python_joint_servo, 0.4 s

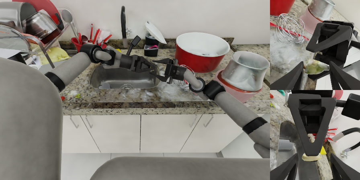R joints -8 37 -21 -109 -11 -27 -30, 546 -6 178, 42 91 -6, 58 -22 78, 50. L joints -34 40 -31 -99 60 42 -48, 542 8 182, 6 -95 -31, -80 -23 55, 39. Torso joints 688. Base. Camera 65 59 532, 70 3 -72, 2 -100 -2
right.servo_j([-0.144, 0.643, -0.362, -1.907, -0.186, -0.473, -0.529])
right.gripper.move(0.050)
left.servo_j([-0.601, 0.694, -0.534, -1.728, 1.042, 0.740, -0.843])
left.gripper.move(0.039)
torso.move(0.688)
base.move(0.000, 0.000, 0.000)

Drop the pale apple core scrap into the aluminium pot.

right.gripper.move(0.043)
left.gripper.move(0.034)
